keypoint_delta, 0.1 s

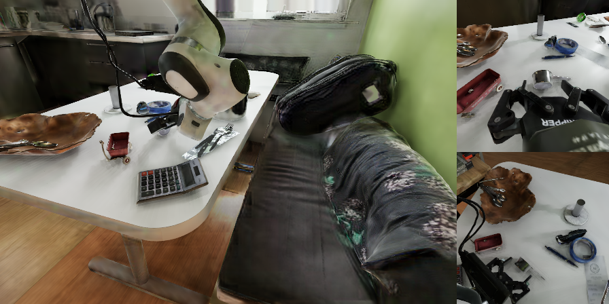R -190 287 632, -64 56 53, 64 0 77, 88. Camera 318, 2 51 86, 100 -3 0

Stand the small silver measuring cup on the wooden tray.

R502499498498500497504500503
